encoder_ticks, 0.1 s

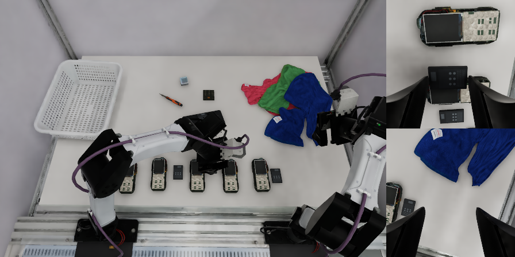R joints -32 69 63 -52 -31 -38, 272 -391 189, 66 20 -72, 27 -96 -2, 70. L joints -53 107 76 -36 19 33, 213 -39 64, -4 -49 -87, -100 1 4, 53. Camera -171 11 964, 50 2 -86, 1 -100 -1
1681,2831,2760,1461,1690,1615,70,1441,3266,2908,1636,2266,2425,53

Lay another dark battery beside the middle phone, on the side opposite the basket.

1681,2831,2760,1461,1690,1615,70,1402,3253,2854,1711,2234,2379,42
